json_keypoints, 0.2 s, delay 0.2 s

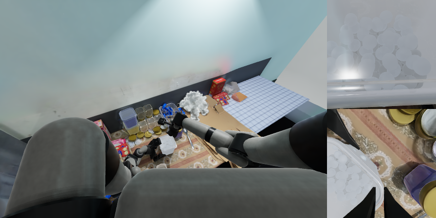R 489 19 116, 10 22 -97, 91 -42 0, 10. L 424 75 23, 26 -81 -53, -95 -31 1, 86. Base. Camera 67 59 802, 69 1 -72, 0 -100 -1
{"right": {"points": [476.3, -8.3, 232.7, 475.4, 24.7, 116.3, 502.2, 12.4, 116.4]}, "left": {"points": [393.2, 171.9, 86.3, 374.3, 58.4, 23.4, 474.6, 91.5, 22.3]}, "base": [0.0, 0.0, 0.000]}

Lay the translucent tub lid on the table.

{"right": {"points": [477.9, -8.7, 241.4, 482.5, 22.1, 125.1, 500.6, 13.8, 125.3]}, "left": {"points": [393.2, 171.9, 86.3, 378.2, 59.7, 23.4, 470.7, 90.2, 22.3]}}
